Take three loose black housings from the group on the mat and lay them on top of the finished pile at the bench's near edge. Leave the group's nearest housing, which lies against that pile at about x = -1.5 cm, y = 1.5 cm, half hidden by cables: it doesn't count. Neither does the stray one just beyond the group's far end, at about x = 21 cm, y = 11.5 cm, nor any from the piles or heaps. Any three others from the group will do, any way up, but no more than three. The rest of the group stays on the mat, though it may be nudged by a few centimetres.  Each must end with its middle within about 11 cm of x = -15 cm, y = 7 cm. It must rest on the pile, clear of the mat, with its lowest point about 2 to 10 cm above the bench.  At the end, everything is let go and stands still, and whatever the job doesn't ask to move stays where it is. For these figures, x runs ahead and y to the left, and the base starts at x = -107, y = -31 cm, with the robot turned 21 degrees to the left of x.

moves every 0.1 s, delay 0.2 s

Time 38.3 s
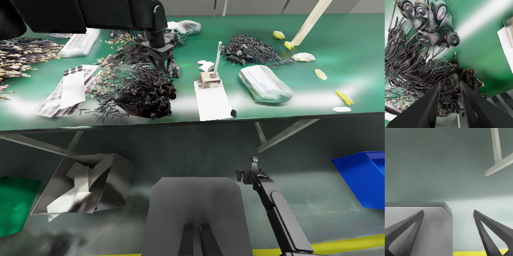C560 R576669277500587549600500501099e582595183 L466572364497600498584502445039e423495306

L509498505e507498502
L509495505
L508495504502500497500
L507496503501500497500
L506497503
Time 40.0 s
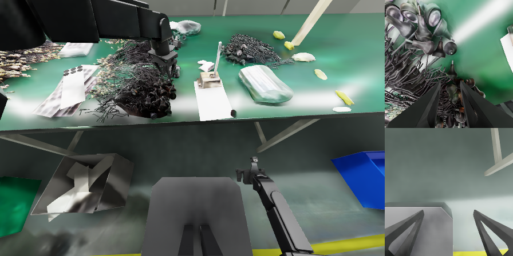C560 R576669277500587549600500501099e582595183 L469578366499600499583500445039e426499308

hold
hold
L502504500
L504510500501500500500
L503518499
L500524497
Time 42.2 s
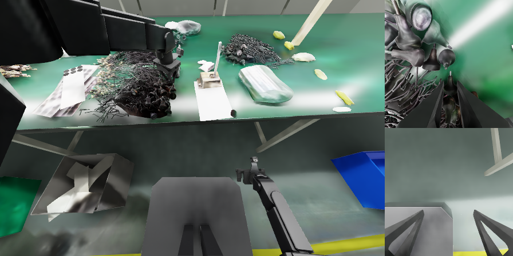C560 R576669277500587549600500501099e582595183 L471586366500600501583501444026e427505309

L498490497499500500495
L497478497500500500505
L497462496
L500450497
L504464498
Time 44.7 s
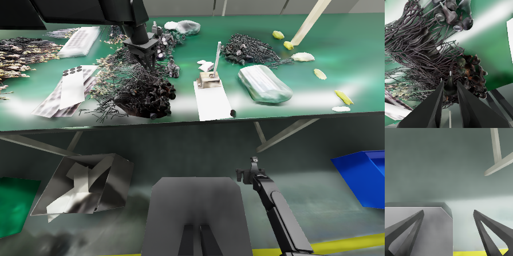C560 R576669277500587549600500501099e582595183 L454566357500600500590500457026e409492297

L468498484500494500500
L476499490500495500500
L480501490501497500500
L478503489501498500500
L476505487501498501500
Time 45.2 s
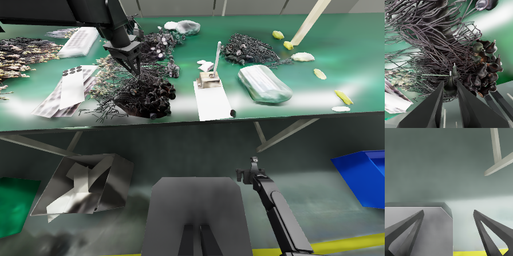C560 R576669277500587549600500501099e582595183 L441566350500600499594499465026e400490290

L482503494501498501500
L495506498e493508497
L499510501e496511501
L501514500
L497513499
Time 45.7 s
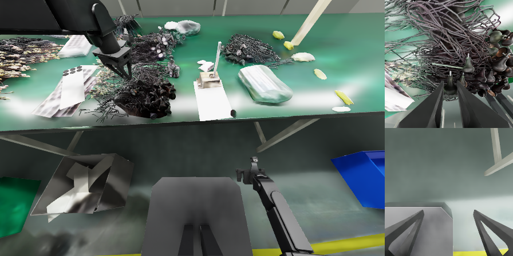C560 R576669277500587549600500501099e582595183 L434568346500600500595500468026e394491285

L497508501
L498508501
L499509501
L499509501
L498509501
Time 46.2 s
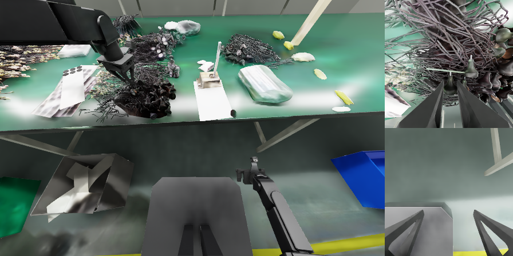C560 R576669277500587549600500501099e582595183 L434573346501600499595499468026e393495286

L499506502
L499504502501500501514
L499502503501500501508e498505500
L499501502e498505500
L500500502
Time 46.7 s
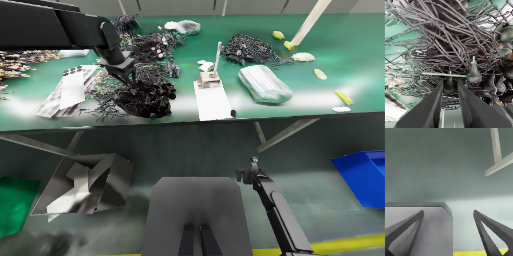C560 R576669277500587549600500501099e582595183 L433576345500600499595500468032e393496286

L499498503
L499498503
L499498503
L500499502
hold
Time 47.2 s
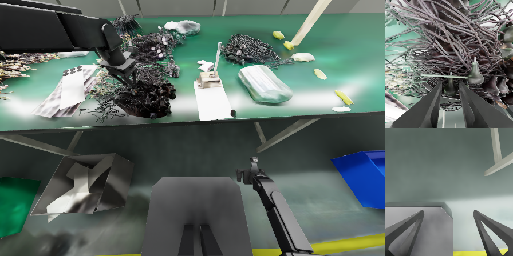C560 R576669277500587549600500501099e582595183 L433576346500600500595500467034e393497286

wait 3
L500487500500500500506
L500473500501500500506
L501460504502500500525
L504452506502500499522
L506458507501501499512
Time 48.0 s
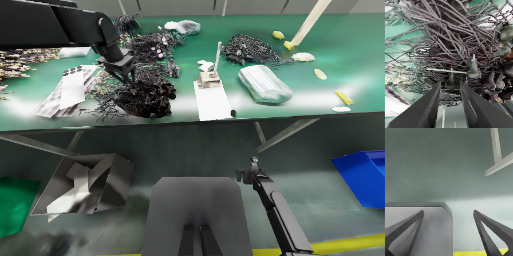C560 R576669277500587549600500501099e582595183 L433571346499600499595501468043e393495285

L506465507
L503479506
L505490505e506490501
L505497501e505492502
L503497501
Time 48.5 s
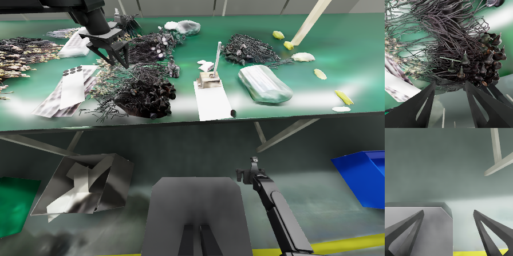C560 R576669277500587549600500501099e582595183 L433556347500600500595500468059e393489282

L503497501
L503498501
L502498501
hold
hold
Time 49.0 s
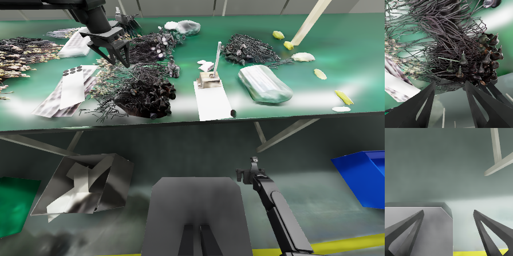C560 R576669277500587549600500501099e582595183 L433556348500600500595500468059e394487283

hold
hold
hold
hold
hold
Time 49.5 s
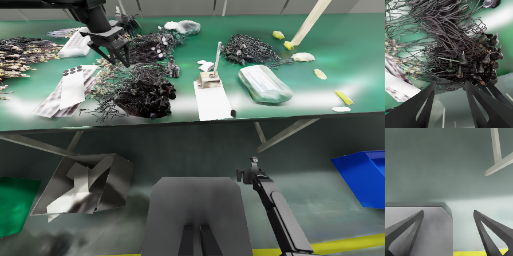C560 R576669277500587549600500501099e582595183 L434556348500600500595500468059e394487283

hold
hold
hold
hold
hold
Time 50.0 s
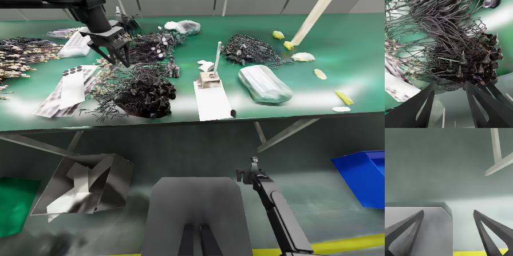C560 R576669277500587549600500501099e582595183 L434555348500600500595500468059e394487283

hold
hold
hold
hold
hold
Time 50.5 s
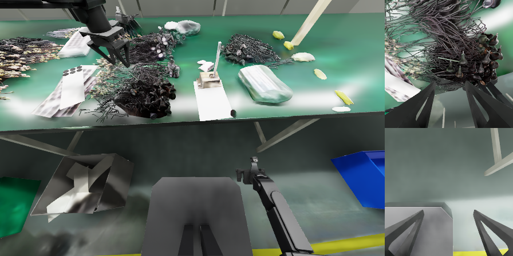C560 R576669277500587549600500501099e582595183 L434555348500600500595500468059e394487283

done
